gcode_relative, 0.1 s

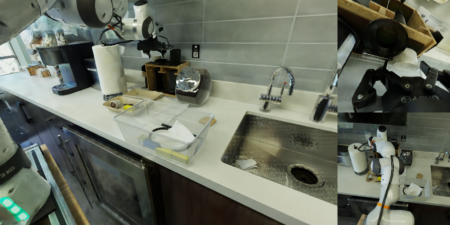R 828 406 226, 48 30 -82, -53 85 0, 87. Camera 90 -444 407, 61 64 -47, 70 -71 -6

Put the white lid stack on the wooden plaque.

G91 G1 X0.0 Y0.0 Z0.0 A0.0 B0.0 C0.0 S86.7
